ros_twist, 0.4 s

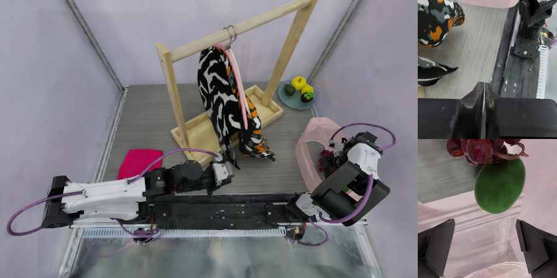R 111 -512 89, -4 -28 -96, -9 -95 29, 83. L 83 -41 220, 22 -91 -36, -97 -23 0, 0. Camera -113 16 852, 50 2 -87, -1 -100 -2

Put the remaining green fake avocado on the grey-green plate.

right_twist: {linear: {x: -0.012, y: -0.028, z: -0.077}, angular: {x: 0.00, y: 0.00, z: -0.01}}
right_gripper: {position: 0.083}
left_twist: {linear: {x: 0.000, y: 0.000, z: 0.000}, angular: {x: 0.00, y: 0.00, z: 0.00}}
left_gripper: {position: 0.000}
